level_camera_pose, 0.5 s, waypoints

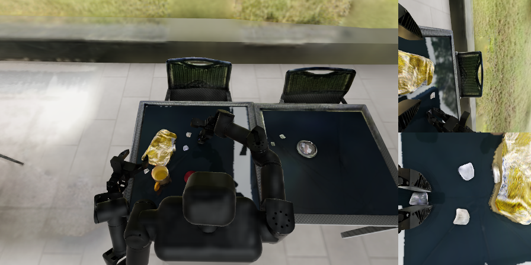R 6 1208 678, -38 92 2, 5 0 100, 24. L -300 994 489, 27 30 91, 96 -2 -28, 94. Camera 1223, 0 86 52, 100 0 0
R501802419462592502505500600024 L425748372527530591596498472094

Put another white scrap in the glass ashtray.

R508772419462593502505500600017
